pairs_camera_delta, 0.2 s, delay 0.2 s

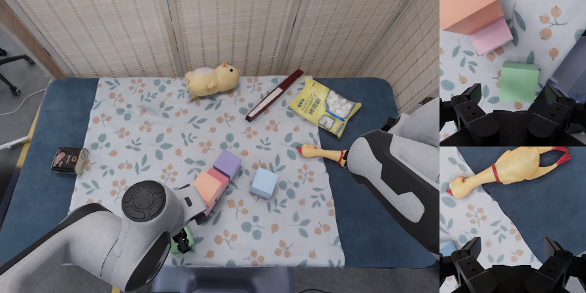R 391 76 701, 2 41 91, 83 50 -24, 85. L -115 220 705, 1 41 91, 49 79 -37, 85. Camera 873, -2 -40 -91

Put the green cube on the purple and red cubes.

L: position x=-12 y=+34 z=+31 rotation rx=+0.2 ry=+2.0 rz=+4.5 grip=+1
